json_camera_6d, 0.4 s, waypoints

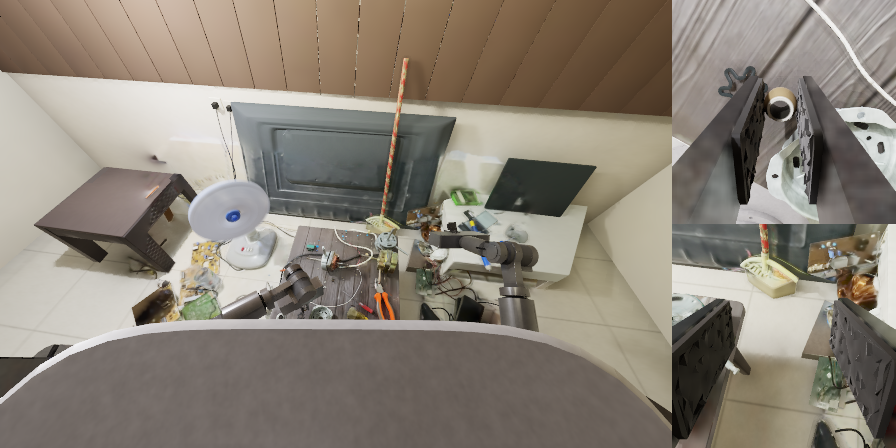R 414 37 914, -2 -12 99, 100 -1 2, 43. L -128 345 937, 0 63 78, 87 -39 31, 15. Base. Camera 998, 0 -62 -78
{"right": {"position": [0.414, 0.037, 0.914], "rotation": [-0.006, -0.993, -0.119, 1.000, -0.009, 0.020], "gripper": 0.043}, "left": {"position": [-0.128, 0.345, 0.937], "rotation": [-0.495, -0.674, 0.548, 0.869, -0.387, 0.309], "gripper": 0.015}, "base": [0.000, 0.000, 0.000]}

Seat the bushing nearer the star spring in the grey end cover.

{"right": {"position": [0.414, 0.038, 0.914], "rotation": [-0.006, -0.993, -0.119, 1.000, -0.009, 0.021], "gripper": 0.042}, "left": {"position": [-0.128, 0.333, 0.925], "rotation": [-0.496, -0.676, 0.545, 0.868, -0.391, 0.305], "gripper": 0.011}, "base": [0.000, 0.000, 0.000]}
